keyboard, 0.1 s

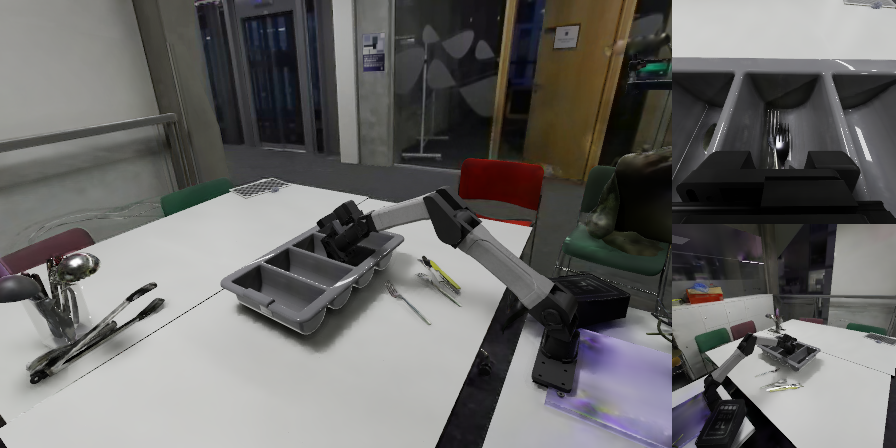R -39 615 1031, -60 67 43, 59 0 81, 21. Camera 646, -2 41 91, 100 5 0

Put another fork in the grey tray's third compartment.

> d7 r17 s6 x1
